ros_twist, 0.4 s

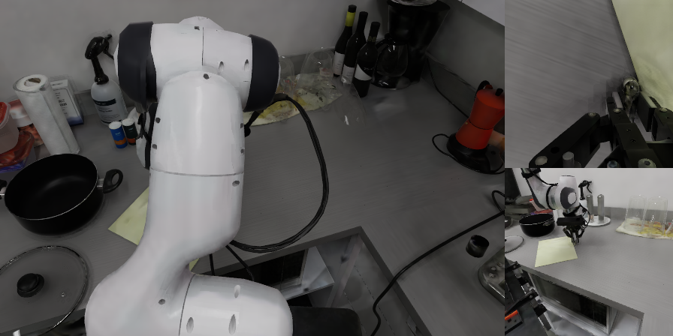R 545 132 15, -2 2 -100, -67 74 3, 20. Camera -176 -84 874, 69 2 -73, 3 -100 0

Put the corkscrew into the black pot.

twist: {linear: {x: 0.000, y: -0.001, z: -0.001}, angular: {x: -0.01, y: 0.00, z: -0.01}}
gripper: {position: 0.000}
